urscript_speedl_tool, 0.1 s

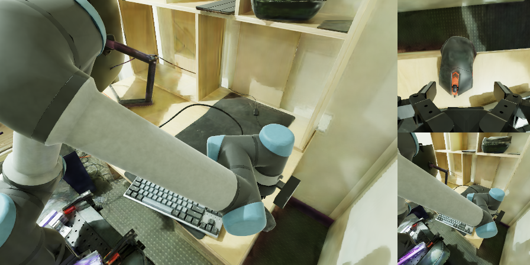R 177 598 343, 0 100 0, -69 0 -73, 85. Camera 668, 0 65 76, 100 0 0

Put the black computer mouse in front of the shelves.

speedl(in_tool([0.013, -0.022, 0.032, 0.00, 0.01, 0.14]), a=5)
rq_move(0)
